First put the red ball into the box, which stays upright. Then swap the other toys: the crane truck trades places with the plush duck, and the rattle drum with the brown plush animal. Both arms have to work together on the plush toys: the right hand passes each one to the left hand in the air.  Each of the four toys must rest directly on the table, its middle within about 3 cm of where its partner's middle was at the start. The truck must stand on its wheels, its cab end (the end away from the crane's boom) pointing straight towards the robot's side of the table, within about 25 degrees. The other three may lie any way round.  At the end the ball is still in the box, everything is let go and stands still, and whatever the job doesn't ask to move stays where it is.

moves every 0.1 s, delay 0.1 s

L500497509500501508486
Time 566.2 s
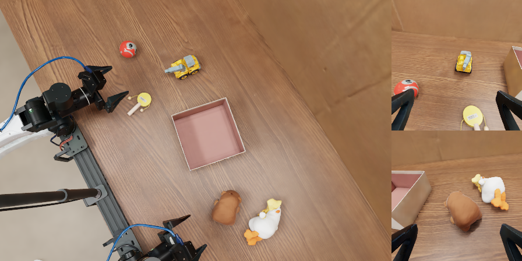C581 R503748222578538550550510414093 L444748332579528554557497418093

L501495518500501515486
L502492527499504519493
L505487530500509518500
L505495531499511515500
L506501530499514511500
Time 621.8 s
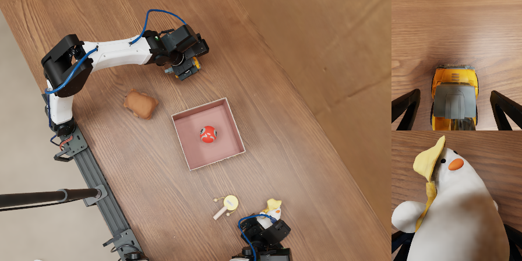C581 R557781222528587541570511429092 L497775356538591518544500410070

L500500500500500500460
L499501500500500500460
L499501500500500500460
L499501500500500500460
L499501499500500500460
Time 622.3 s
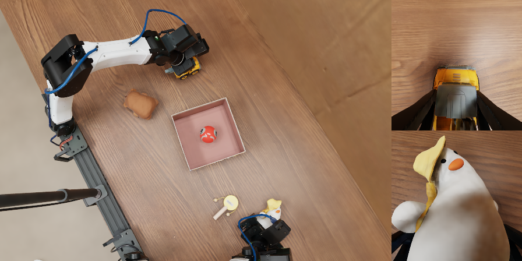C581 R557781222528587541570511429092 L497774356538590519545500410042

hold
L499501499
L499501499
L498501499
L498501499
L498501499
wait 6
R500500500500500500460 L498487497
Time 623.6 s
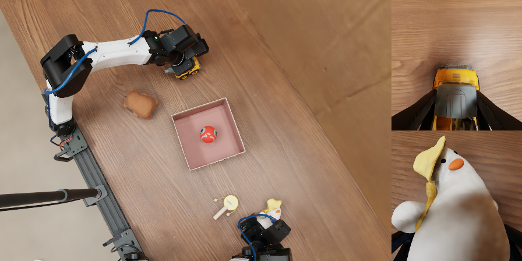C581 R557781222528587541570511429092 L497774356538590519545500411042

R500500500500500500460 L495472495500502501490
R500500500500500500460 L497464495
R500500500500500500460 L506452494502505496490
R500500500500500500460 L514439493504508492490
R500500500500500500460 L519429491505510489490
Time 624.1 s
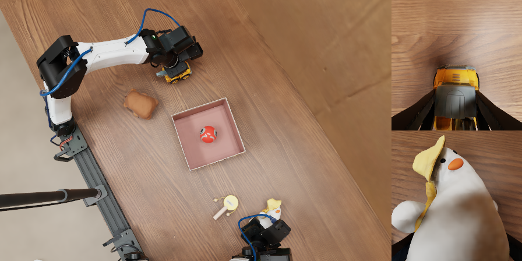C581 R557781222528587541570511429066 L489773352527595513544500410042

L523423485506514487490
L522426479506517487490
L520433476505518488490
L517441471504520488490
L514446467504522488490
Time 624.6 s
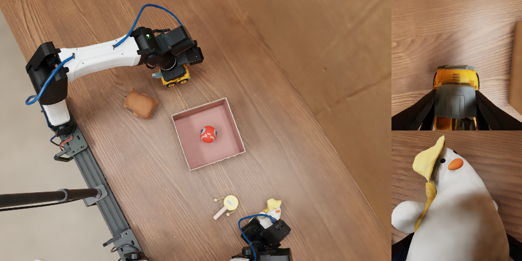C581 R557781222528587541570511429066 L489759343529595509530500405042

L513451470503520489490
L510457467503521489490
L508463464502523490490
L507466468502520490490
L502472464501522492490
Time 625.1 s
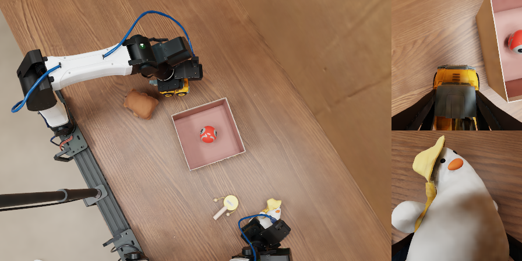C581 R557781222528587541570511429066 L489751329533594501507499400042

L498476461501523492490
L499477465501520492490
L499476463501521492490
L497476461500523492490
L498478466500520492490
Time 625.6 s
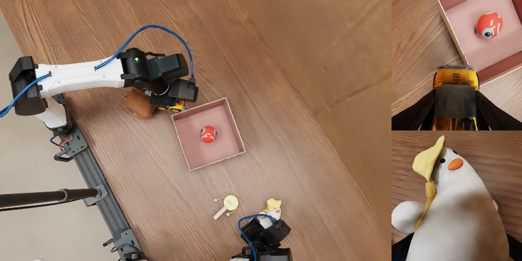C581 R557781222528587541570511429066 L485750316532594493483498401042

L497478464500521492490
L495478461499523492490
L496478466499520492490
L495478464499521491490
L493479462499522491490
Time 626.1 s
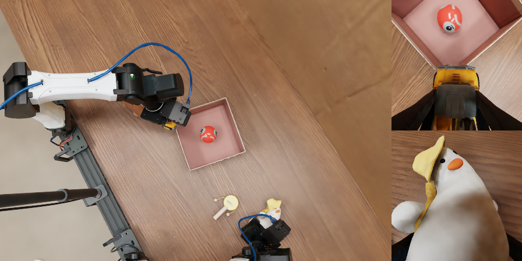C581 R557781222528587541570511429066 L481749303529594485462497408042

L495480466498520491490
L493482465497521492490
L491484462497522492490
L493484466497520492490
L492488466497520491490
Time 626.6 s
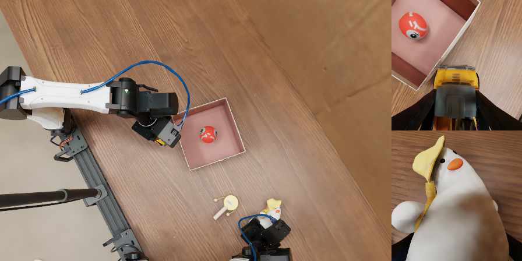C581 R557781222528587541570511429066 L475750290525594477439497421042

L491494465497521491490
L492494467496520491490
L494500469496518492490
L496506471496517491490
L495510471496517492490
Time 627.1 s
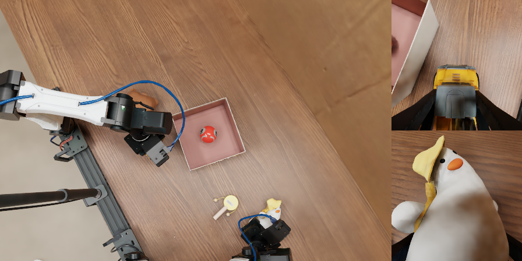C581 R557781222528587541570511429065 L469756279520594471424496435042

L496514475496515493490
L500513479495513492490
L501512483496510493490
L502507485496509495490
L505505487496507495490
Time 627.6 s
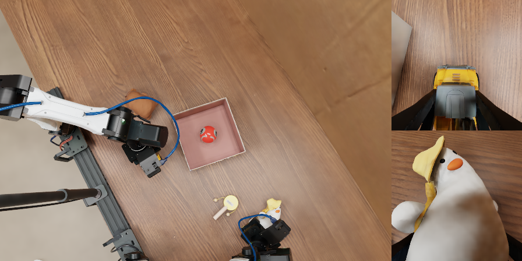C581 R557781222528587541570511429065 L465767273519593467416498446042

L508504489496506495490
L507503490496505496490
L507501490497504496490
L508499490497504495490
L509498490496504495490
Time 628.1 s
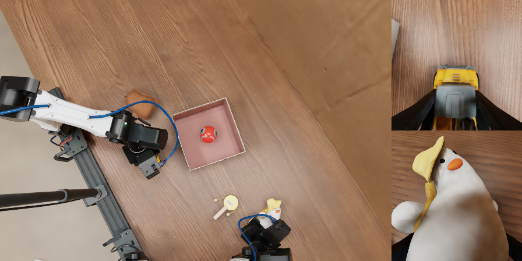C581 R557781222528587541570511429065 L464773272518593466414497448042

L509499491497504496490
L509499491497504496490
L507498493497504496490
L506498494498503497490
L505498496499503498490
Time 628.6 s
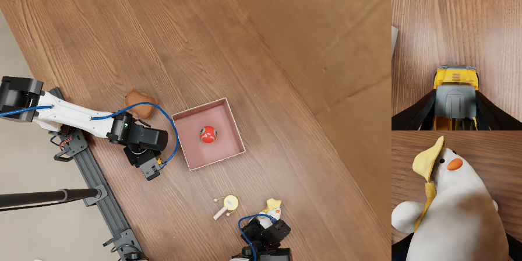C581 R557781222528587541570511429065 L465774271519591464414499450042

L504498496499502498490
L505498496499502498490
L505498496499502498490
L504498496499502498490
L504498497
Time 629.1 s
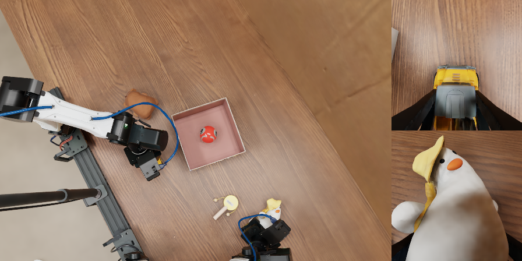C581 R557781222528587541570511429065 L465774270520591464413499450042

L503498498
L503498499
L503499499
L503498499
L503499499
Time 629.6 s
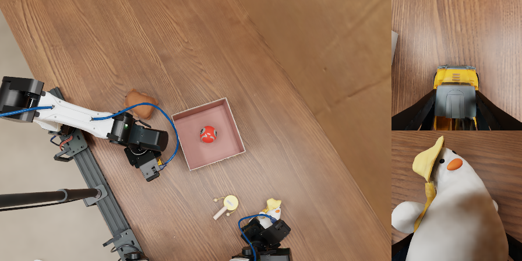C581 R557781222528587541570511429065 L466774270520591463413499451041

L502499500
L502499501
L502499501
L502499501
L501499501
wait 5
R496485501 L501499501500500500539
R492471502500499500490 L501499501500500500539
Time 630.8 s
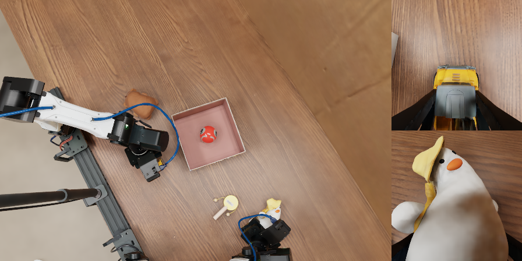C581 R557781222528587541570511429065 L466774269520591462412499452044

R494468503 L501499500500500500531
R495459511501495494490 L501497499
R495453518501492492490 L501497499
R494453520501492491490 L501497500
R493455524502489490490 L501497500
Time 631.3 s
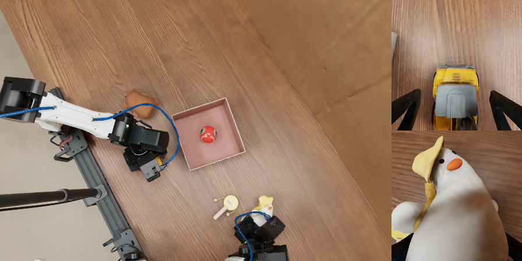C581 R550775225521588541572514432065 L466775270519591463412499452078

R490458527502487491490 L501497499
R486460530502486491490 L501497499
R485459533503484490490 L501485503
R484459534503484490490 L501474508499500498500
R483461533503484491490 L504465509498500495500
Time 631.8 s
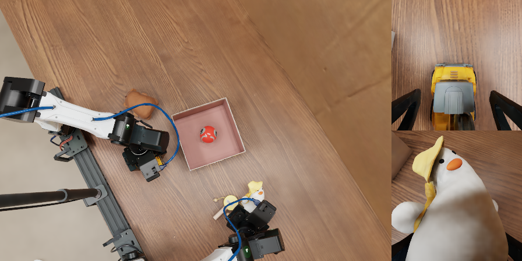C581 R542766236518588544583511445065 L465773270517592463412497452078

R483462534504484491490 L511459513495499491500
R482462535504484491490 L515459515493499490500
R482462535505484491490 L516461516491499490500
R481463536505483491490 L518463516489500489500
R481465535505484491490 L519465517488501487500
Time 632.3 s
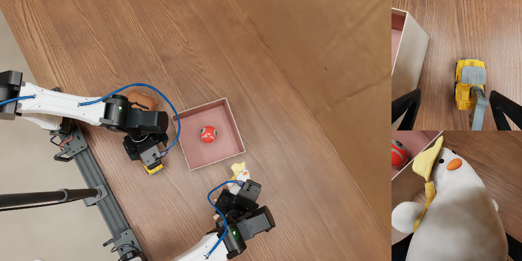C581 R532759249512587548592508462065 L470759278527588461415503448078

R480466535505483491490 L520464518487501486500
R487470524505488493490 L512473509490502490500
R487470525505488493490 L514473509489503489500
R484470529505486492490 L517473512488502487500
R479469534505484492490 L521471518487500486500
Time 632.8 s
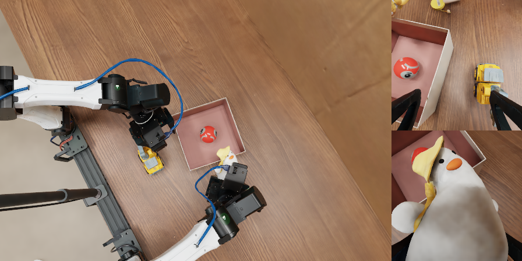C581 R524755260506586550598505479065 L477749287540579453417509445078

R478471535505484492490 L523474518486501486500
R479474534505484493490 L523478518486502486500
R480476532504485493490 L521484516486502488500
R488480522503489494490 L513489508488503491500
R491486518503491495490 L511490505489503492500
